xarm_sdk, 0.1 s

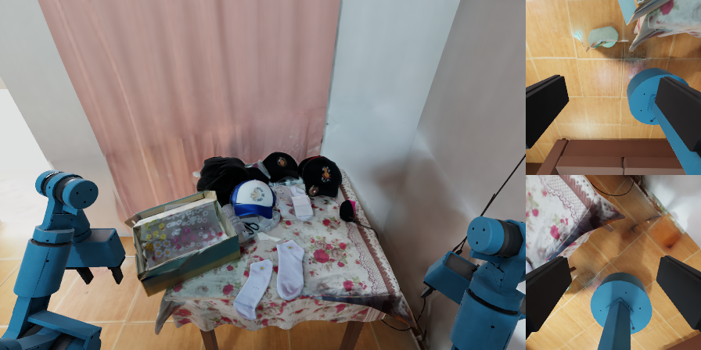R 388 -421 218, 26 0 -97, -66 -73 -17, 72. L 460 427 223, -2 1 -100, 1 -100 -1, 72. Base. Camera 55 -1 803, 84 1 -54, 0 -100 -1
right.set_servo_cartesian([387.8, -421.0, 218.2, -169.8, -10.9, -43.9])
right.set_gripper_position(850)
left.set_servo_cartesian([460.2, 426.6, 222.9, -179.5, 1.2, 0.4])
left.set_gripper_position(850)
base.move(0.0, 0.0, 0.0)

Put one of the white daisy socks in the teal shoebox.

right.set_servo_cartesian([387.8, -420.9, 218.1, -169.8, -10.9, -43.9])
left.set_servo_cartesian([460.5, 426.6, 222.9, -179.5, 1.2, 0.4])
base.move(9.7, -2.5, -0.3)
